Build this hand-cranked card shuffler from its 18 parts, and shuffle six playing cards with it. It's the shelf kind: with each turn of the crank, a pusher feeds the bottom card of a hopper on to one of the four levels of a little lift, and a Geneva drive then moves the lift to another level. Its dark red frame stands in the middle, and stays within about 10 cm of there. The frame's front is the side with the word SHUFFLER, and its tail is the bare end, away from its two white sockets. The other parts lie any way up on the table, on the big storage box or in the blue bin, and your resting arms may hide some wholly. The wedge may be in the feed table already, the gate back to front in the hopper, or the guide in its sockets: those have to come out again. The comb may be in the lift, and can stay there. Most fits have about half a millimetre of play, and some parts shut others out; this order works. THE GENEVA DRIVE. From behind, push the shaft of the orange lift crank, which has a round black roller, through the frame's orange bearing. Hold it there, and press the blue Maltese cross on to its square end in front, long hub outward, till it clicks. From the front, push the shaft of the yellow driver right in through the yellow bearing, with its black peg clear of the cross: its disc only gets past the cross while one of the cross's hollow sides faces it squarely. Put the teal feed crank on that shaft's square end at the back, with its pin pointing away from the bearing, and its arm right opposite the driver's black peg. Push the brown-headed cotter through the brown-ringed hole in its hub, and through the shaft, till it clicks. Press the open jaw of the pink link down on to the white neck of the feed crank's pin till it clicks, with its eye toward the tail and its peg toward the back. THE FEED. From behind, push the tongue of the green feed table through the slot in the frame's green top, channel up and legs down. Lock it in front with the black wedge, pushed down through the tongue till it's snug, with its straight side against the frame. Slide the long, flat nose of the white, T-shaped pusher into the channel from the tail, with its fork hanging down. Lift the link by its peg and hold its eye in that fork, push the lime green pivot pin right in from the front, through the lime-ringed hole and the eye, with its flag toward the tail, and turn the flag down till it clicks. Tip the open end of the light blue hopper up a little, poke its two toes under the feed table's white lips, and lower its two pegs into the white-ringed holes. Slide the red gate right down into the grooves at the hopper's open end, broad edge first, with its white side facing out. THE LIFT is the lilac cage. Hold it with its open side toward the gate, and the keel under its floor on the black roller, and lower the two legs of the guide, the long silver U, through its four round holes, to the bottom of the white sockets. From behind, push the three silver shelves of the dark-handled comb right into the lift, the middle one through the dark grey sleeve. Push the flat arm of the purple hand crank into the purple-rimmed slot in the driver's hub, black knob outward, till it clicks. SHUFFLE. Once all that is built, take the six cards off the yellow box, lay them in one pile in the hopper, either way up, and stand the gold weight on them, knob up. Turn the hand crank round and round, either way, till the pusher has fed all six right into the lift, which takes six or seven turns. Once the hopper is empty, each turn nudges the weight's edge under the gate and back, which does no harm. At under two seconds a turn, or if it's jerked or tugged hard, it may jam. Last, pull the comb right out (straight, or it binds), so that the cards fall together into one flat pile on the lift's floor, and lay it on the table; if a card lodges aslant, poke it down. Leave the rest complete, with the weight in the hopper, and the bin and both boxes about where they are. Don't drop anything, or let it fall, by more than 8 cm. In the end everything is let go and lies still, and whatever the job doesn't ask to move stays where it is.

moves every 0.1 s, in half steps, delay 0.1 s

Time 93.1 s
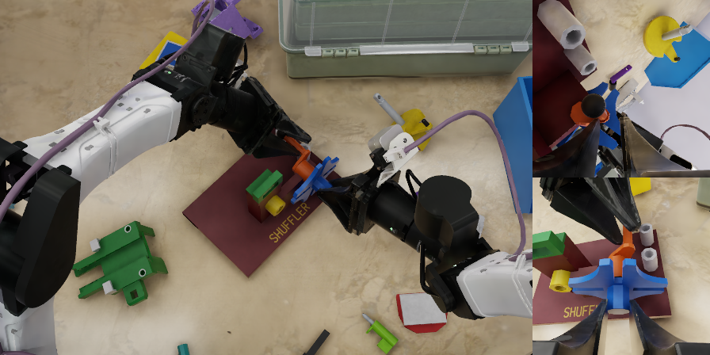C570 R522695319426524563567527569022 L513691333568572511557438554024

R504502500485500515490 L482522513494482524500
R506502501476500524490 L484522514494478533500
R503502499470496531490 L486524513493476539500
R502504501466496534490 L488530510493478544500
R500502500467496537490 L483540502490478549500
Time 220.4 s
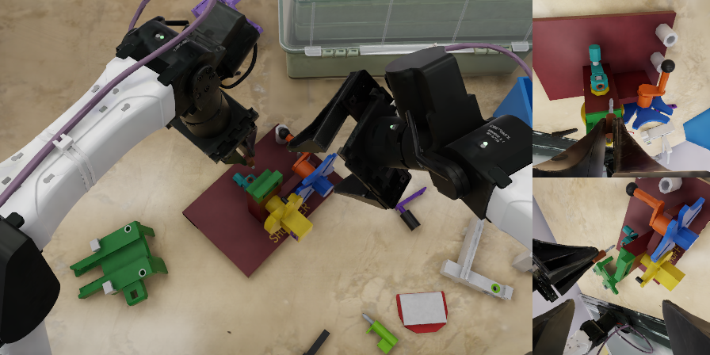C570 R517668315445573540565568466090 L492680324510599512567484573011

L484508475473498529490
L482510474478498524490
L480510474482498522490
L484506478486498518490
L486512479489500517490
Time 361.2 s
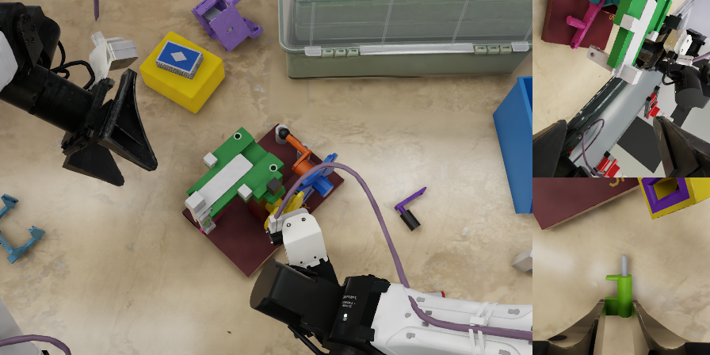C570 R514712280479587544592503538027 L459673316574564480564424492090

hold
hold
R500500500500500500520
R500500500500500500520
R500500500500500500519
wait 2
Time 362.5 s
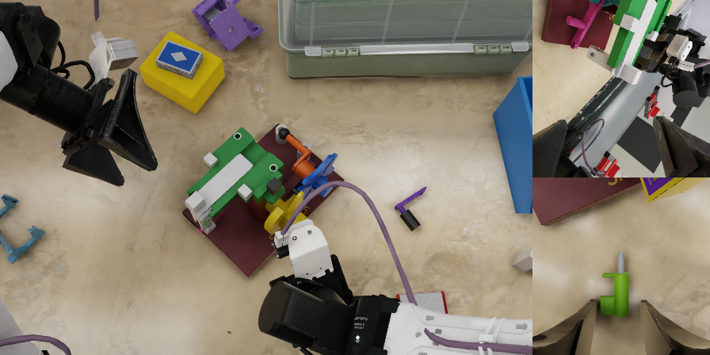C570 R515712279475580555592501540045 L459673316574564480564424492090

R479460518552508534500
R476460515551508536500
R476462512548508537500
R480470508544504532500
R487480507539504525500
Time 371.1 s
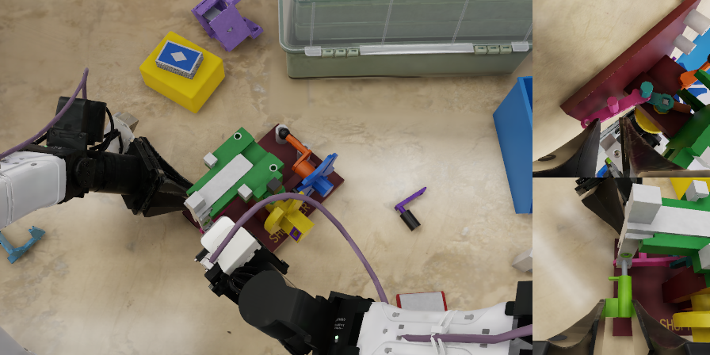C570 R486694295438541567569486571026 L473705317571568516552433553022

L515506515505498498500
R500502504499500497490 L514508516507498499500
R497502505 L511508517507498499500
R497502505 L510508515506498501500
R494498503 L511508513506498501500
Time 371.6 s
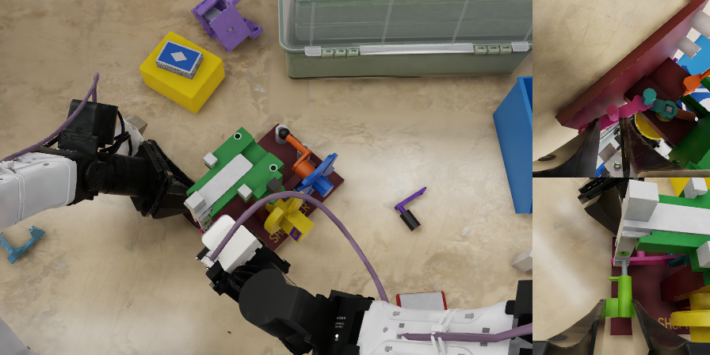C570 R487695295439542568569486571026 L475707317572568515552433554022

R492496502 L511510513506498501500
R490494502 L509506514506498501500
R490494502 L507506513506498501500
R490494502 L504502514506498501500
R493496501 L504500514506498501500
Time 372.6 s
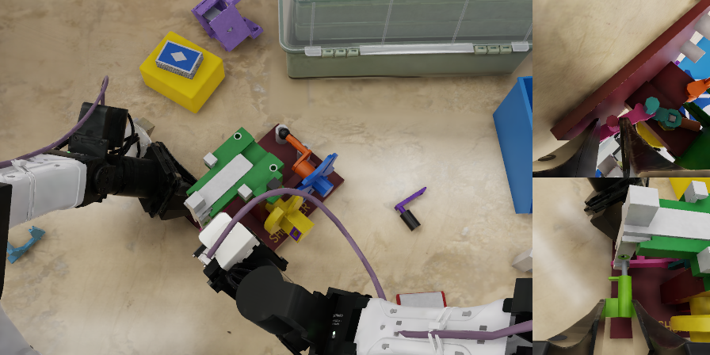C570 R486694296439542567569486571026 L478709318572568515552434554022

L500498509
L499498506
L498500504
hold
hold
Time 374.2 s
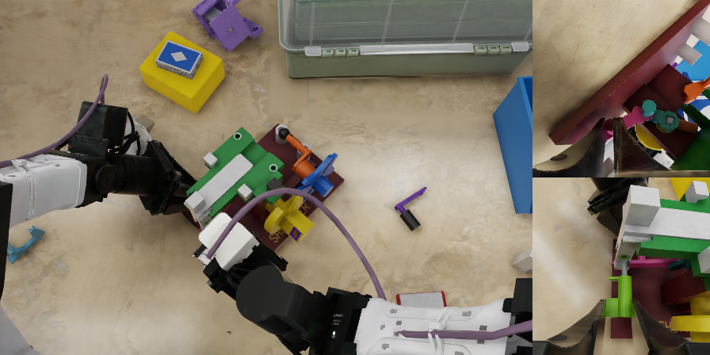C570 R486694296439542567569486571026 L478709319571568517552432552011

hold
L499498497497500501500
hold
L499494497494500503500
L499490497493500505500
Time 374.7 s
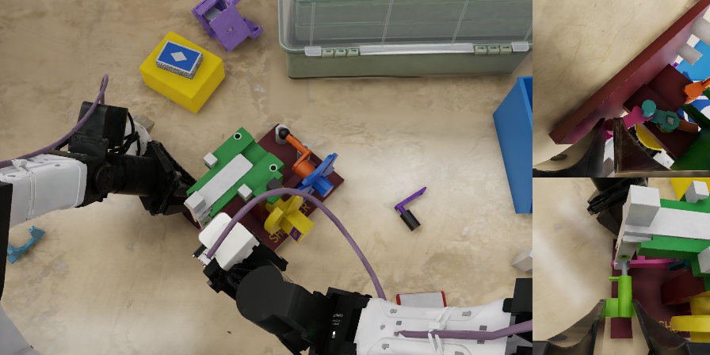C570 R486694296439542567569486571026 L478709319571568516552433553011

L497486496492500507500
L499484497494500508500
L499482497494502508500
L501480498495502509500
L501480498496502507500
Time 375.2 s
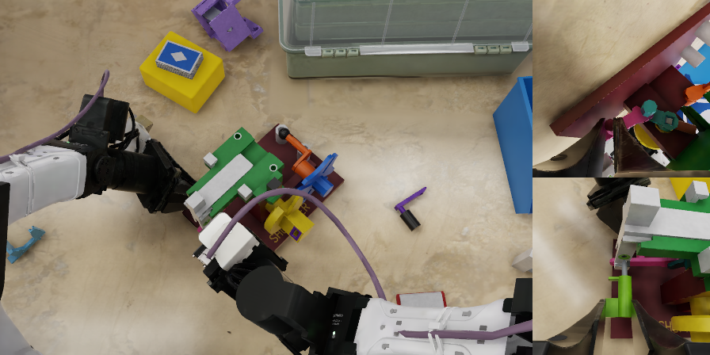C570 R486694296439542567569486571026 L477708318569572512554438557011

L504480497499502506500
L504482497
L504482500
L504482500
L504482502
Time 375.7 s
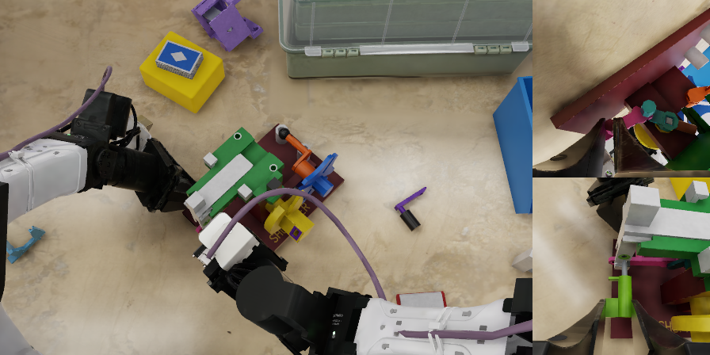C570 R486694296439542567569486571026 L477708318566574510556442559012

L504482502
L504484502
L505488503
L505492503
L507492504
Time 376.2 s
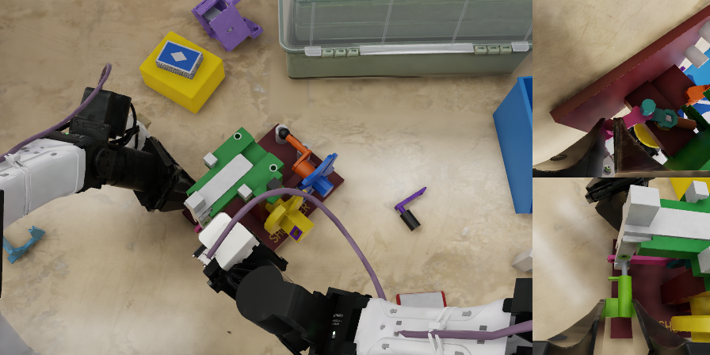C570 R486694296439542567569486571026 L476707318565575511557442558012

L505492503
L505492503
L505494503
L505494503
L505494503
L505494503
L505494503
L505494503
L504494502
L504496500
L504496500
L504496502
L502496501
hold
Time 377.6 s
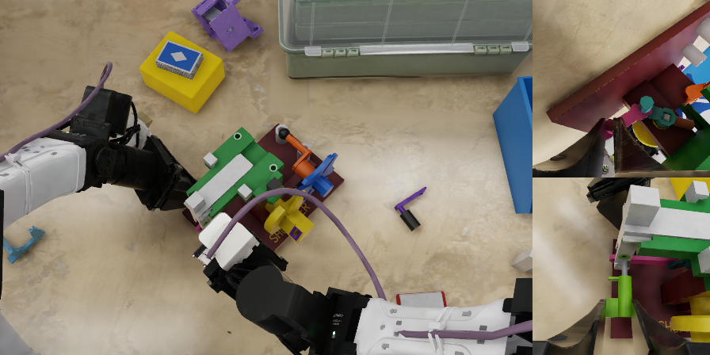C570 R486694296439542567569486571026 L477706318566575511557442558012

hold
hold
L497504501
L496506500
L496508500
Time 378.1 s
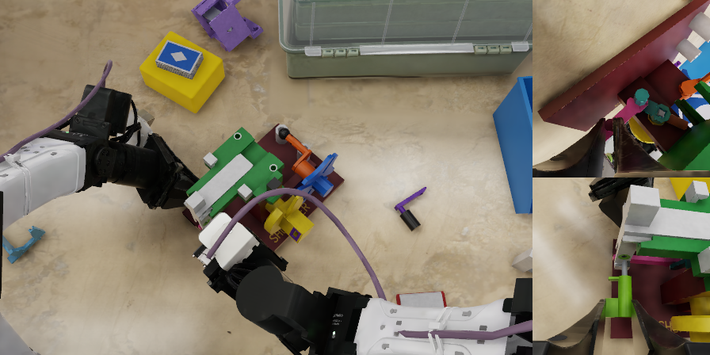C570 R486694296439542567569486571026 L478705318568573511556439556011

L494508499
L494508499
L496506498498498504514
L498502499499500502500
hold
L497502501499500502495
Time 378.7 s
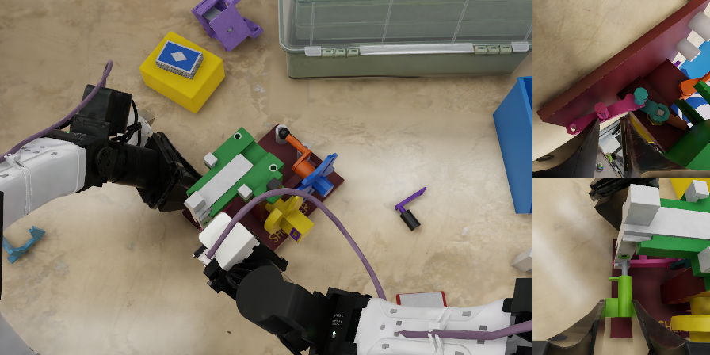C570 R486695296439542567569486571026 L478705318568573511556439556024

L498502499499498502495
L498504499497498501495
L499504497500498500495
L500502496502500496495
L500500496
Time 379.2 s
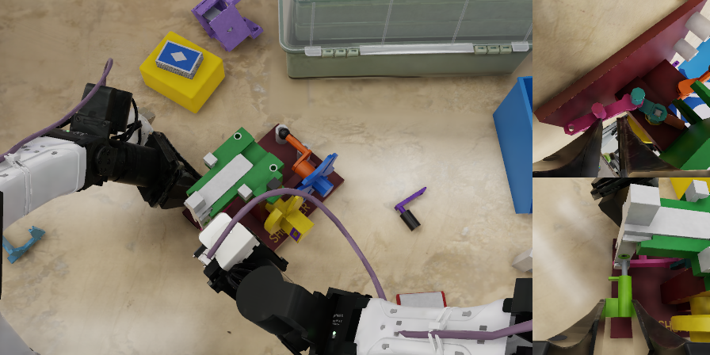C570 R486695296439542567568485571026 L478704319568572512556438556017

L499500493503500495500
L498500490503500495500
L497502489
L496502491500498496500
L495504493
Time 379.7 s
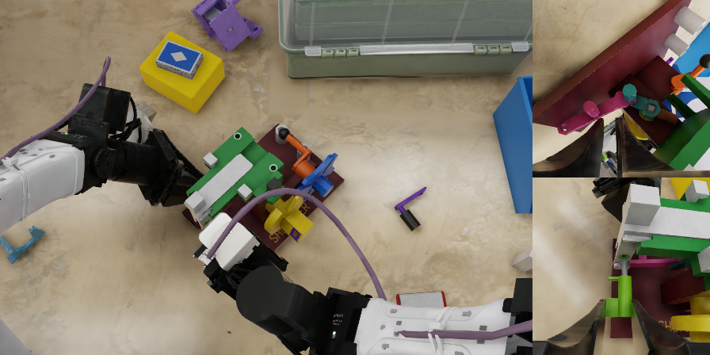C570 R486695296439542567568485571026 L479702320570570514554435553015

L494506490
L493508492
L493510492
L493512492
L491512491
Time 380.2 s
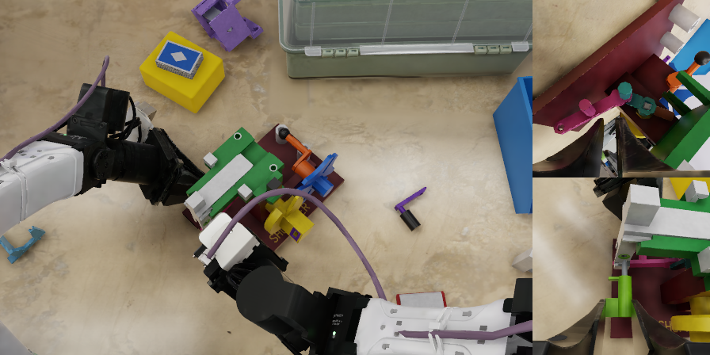C570 R486695296439542567569486571026 L479702320571569515553433552015

L493510492
L496506495
L498502499
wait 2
L498500499500500500506
L499500502500500500506
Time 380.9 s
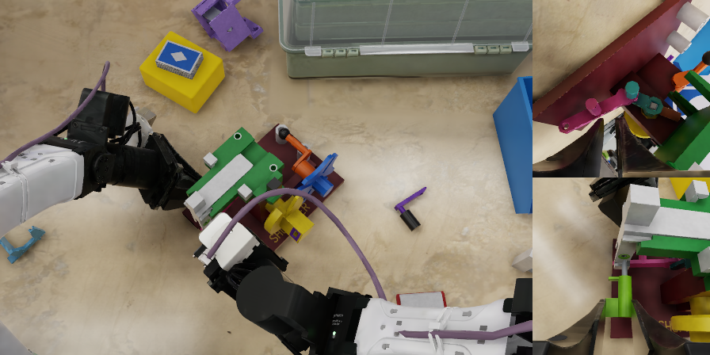C570 R486695296439542567569486571026 L479703318571569514553434553016

L495502504503500499500
L491502509
L484506512506500497500
L479510514507500495500
L477516513509502496500
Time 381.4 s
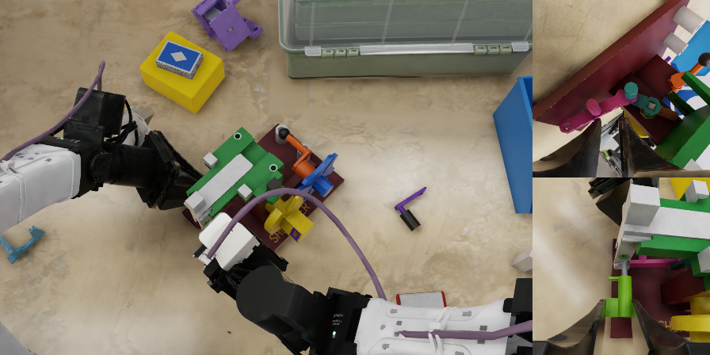C570 R486695296439542567569486571026 L478702319572568516552433553021

L476520510509504496500
L478524511508504498500
L477528508506502497500
L483532507
L487534507
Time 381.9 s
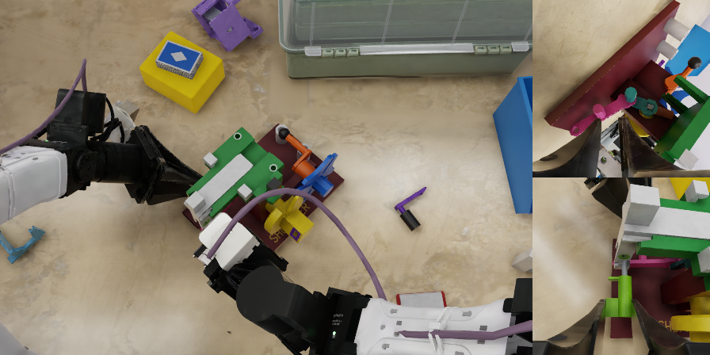C570 R486695296439542567569486571026 L473703322573565521549429550021

L499532506
L506530506
L509524505
L512524502
L513524500
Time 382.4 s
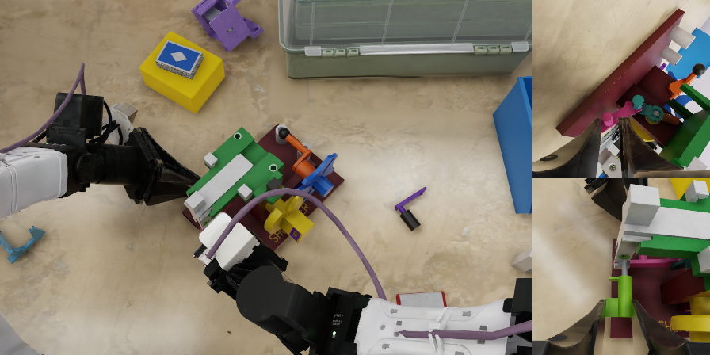C570 R486695296439542567569486571026 L472706323574564521548428550021

L513526500
L514526496
L513524493495502502500
L511522492495502502500
L509522491495502502500
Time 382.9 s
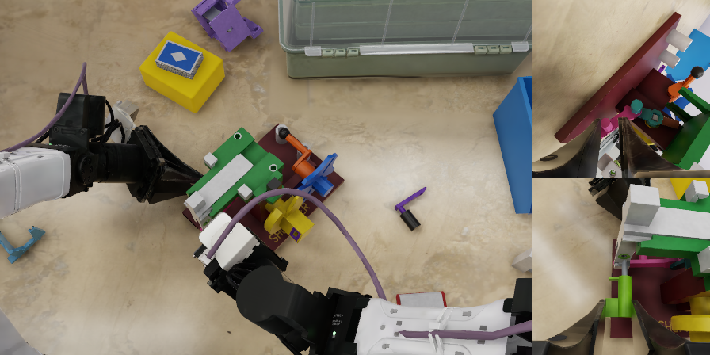C570 R486695296439542567569486571026 L473707325574563523548427548021

L509522491495502502500
L509522491495502502500
L506520492495502502500
L503512495
L500506500
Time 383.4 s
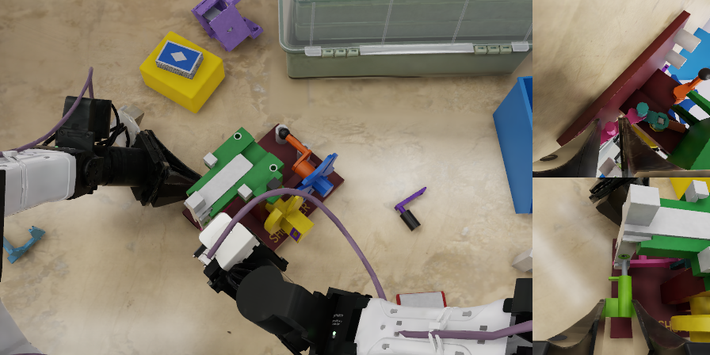C570 R486695296439542567569486571026 L474709323574564520548428549021

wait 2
L500500500
L501500498
L505498496
L507498495
L511496492
L514496491
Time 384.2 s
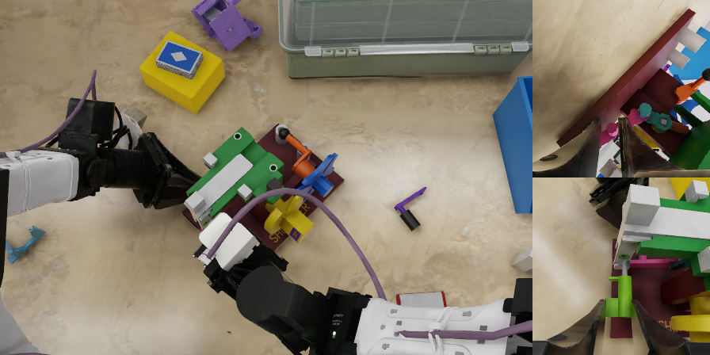C570 R486695296439542567569486571026 L475709323574564520548428550021

L509496491
L508496489
L507496488
L505496487
L504496488500500504500
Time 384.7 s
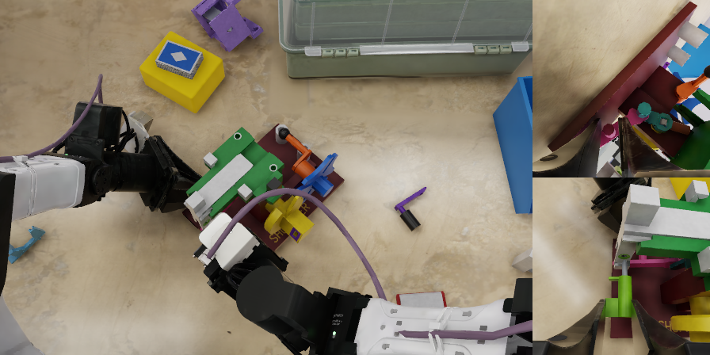C570 R486695296439542567569486571026 L478709321575563519548428550021

L501496489
L499496493
L499496493
L497496494
L497496494
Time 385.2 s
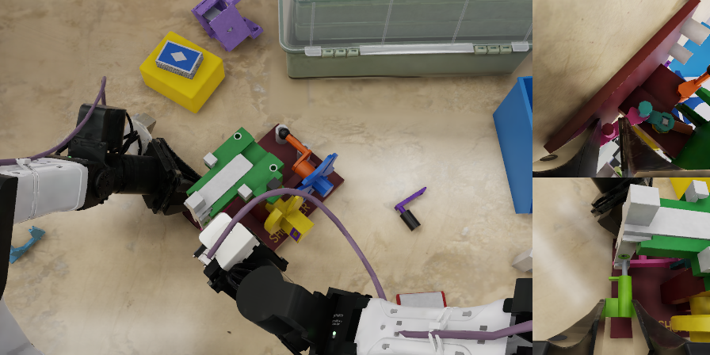C570 R486695296439542567569486571026 L479709320575563519548428550021

L496496495
L496496495
L496496495
L497496496
L499496497
L500496500
hold
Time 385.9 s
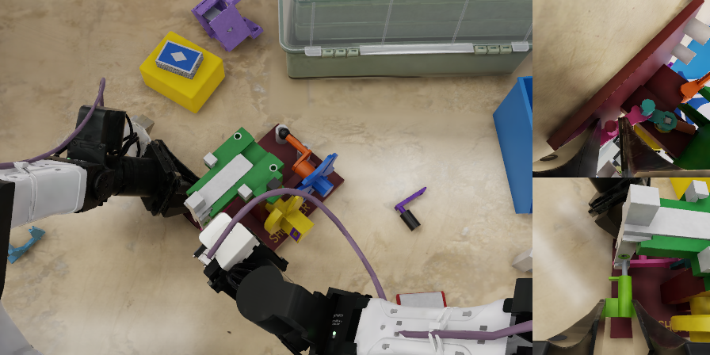C570 R486695296439542567569486571026 L478709319573565519549429551021

hold
L501496503
L501496503
L501496503
L501496503
L501496503
L501496503
L501496503
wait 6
L501498503500500500495
L501498503500500500495
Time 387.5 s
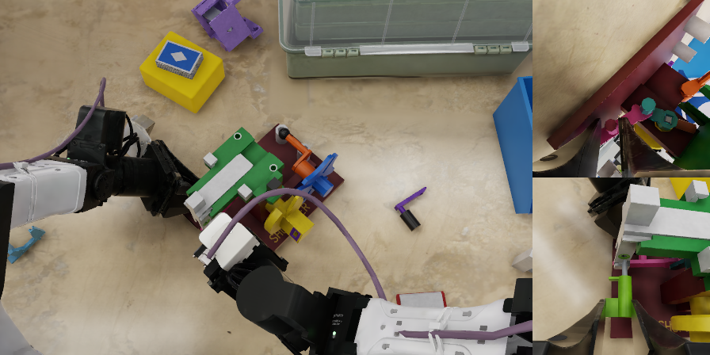C570 R486695296439542567569486571026 L478709319574565519549429550020

L501498503500500500495
L500500500500500500495
L500502500500500500495
L500502500500500500495
L500502500500500500495
